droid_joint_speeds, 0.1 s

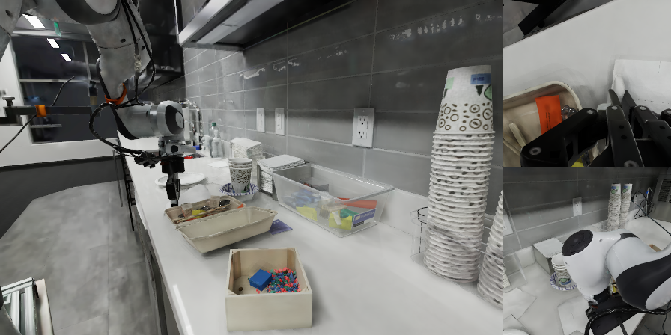R joints 6 27 26 -116 -23 122 81, 458 244 18, -18 -26 -95, 54 78 -31, 8. Camera 124 -522 341, 64 73 -24, 75 -67 -3

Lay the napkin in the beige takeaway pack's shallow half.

[-0.07, -0.25, 0.10, -0.01, 0.09, -0.09, -0.40, 1.00]
